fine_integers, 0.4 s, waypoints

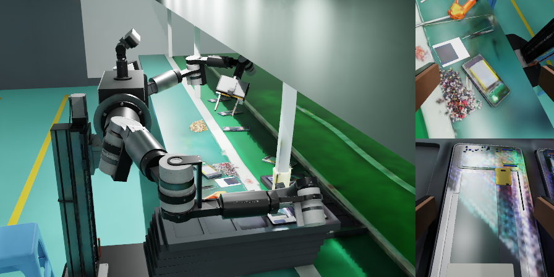R 471 -555 195, -2 77 -64, 99 8 7, 74. L 443 217 279, -42 -57 -71, -90 36 24, 74. Camera 84 -1769 878, 13 93 -34, 99 -14 0
47138,-55478,19452,-16102,-17992,-8241,7400,44256,21709,27944,14314,-18999,2806,7400

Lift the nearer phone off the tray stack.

47572,-55467,19378,-16105,-18014,-8252,7358,44259,21697,27949,14302,-18998,2813,7400
